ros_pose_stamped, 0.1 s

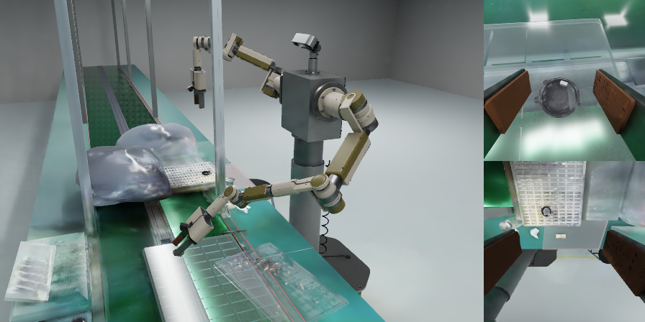R 423 -376 461, -1 0 -100, -1 -100 0, 84. L 687 237 40, 71 -7 -70, -10 -100 0, 65. Camera 944 1678 924, -32 -88 -34, -94 34 0
right_pose: {position: {x: 0.4226, y: -0.3757, z: 0.4612}, orientation: {x: -1.000, y: 0.003, z: 0.007, w: 0.000}}
right_gripper: {position: 0.0840}
left_pose: {position: {x: 0.6868, y: 0.2369, z: 0.0396}, orientation: {x: 0.921, y: -0.044, z: 0.385, w: 0.021}}
left_gripper: {position: 0.0654}

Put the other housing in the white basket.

right_pose: {position: {x: 0.4226, y: -0.3757, z: 0.4612}, orientation: {x: -1.000, y: 0.003, z: 0.008, w: 0.000}}
left_pose: {position: {x: 0.6869, y: 0.2371, z: 0.0317}, orientation: {x: 0.922, y: -0.045, z: 0.385, w: 0.023}}
left_gripper: {position: 0.0656}
